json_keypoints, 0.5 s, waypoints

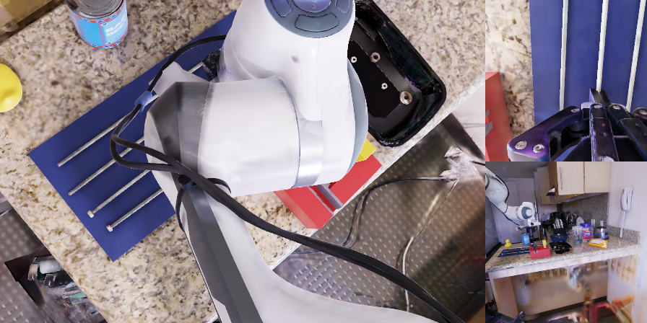R 603 88 39, -3 1 -100, 79 62 -2, 4. Camera 455 200 708, 10 -19 -98, -2 -98 19
{"arm": {"points": [607.0, 86.4, 159.2, 593.6, 80.5, 39.5, 612.1, 95.1, 39.1]}}

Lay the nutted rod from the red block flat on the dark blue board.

{"arm": {"points": [608.3, 85.7, 138.9, 599.2, 79.9, 18.9, 615.3, 92.2, 18.8]}}
